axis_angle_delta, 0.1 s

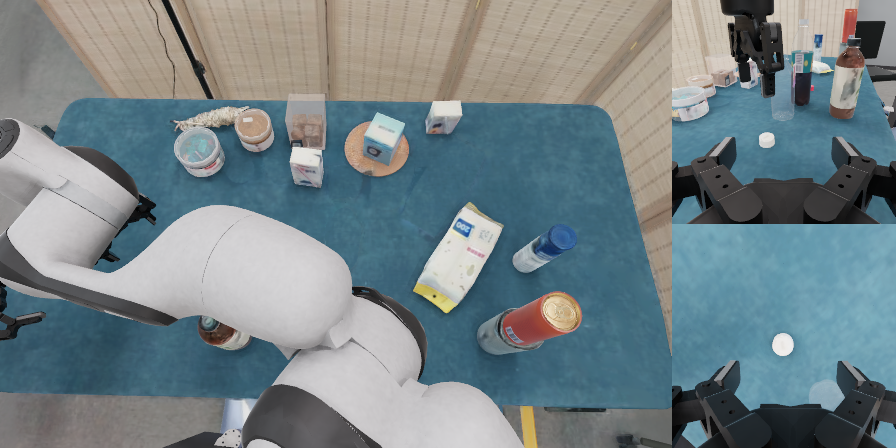R 444 391 132, 0 0 -100, 84 -54 0, 85. L 329 530 134, 38 -89 -26, -92 -39 0, 85. Camera 235 -28 840, 36 5 -93, 10 -99 -1

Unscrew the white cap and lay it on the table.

right position: -0.1 -0.1 -0.2; rotation: -0.43 0.39 0.82 0.1; gripper: 8.5
left position: 0.0 0.0 0.0; rotation: 0.29 0.95 0.14 0.1; gripper: 8.5
